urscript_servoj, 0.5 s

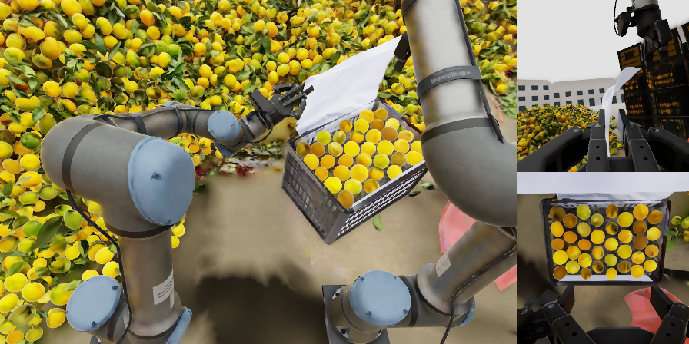R joints -90 -98 -64 -109 90 -32, 531 -452 632, -1 0 -100, 51 -86 0, 87. L joints -110 -112 -104 -116 -52 168, 565 -199 528, 45 -82 36, -85 -51 -11, 18. Camera -154 -26 1125, 57 -3 -82, -2 -100 2
servoj([-1.5684, -1.7156, -1.1107, -1.8959, 1.5764, -0.5551]) # right
rq_move(1) # right
servoj([-1.9128, -1.9496, -1.8197, -2.0331, -0.9005, 2.9249]) # left
rq_move(203) # left

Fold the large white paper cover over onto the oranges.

servoj([-1.9414, -1.9196, -1.8264, -2.1143, -0.8702, 3.0928]) # left
